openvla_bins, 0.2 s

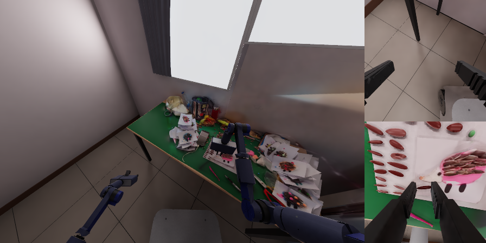R 270 239 751, 2 73 69, 95 20 -24, 20. L -410 443 831, 3 21 98, 100 -1 -2, 82. Base. Camera 746, -2 -72 -69

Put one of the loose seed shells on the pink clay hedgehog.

172 145 127 127 118 117 55 128 128 128 128 128 128 255 128 128 128
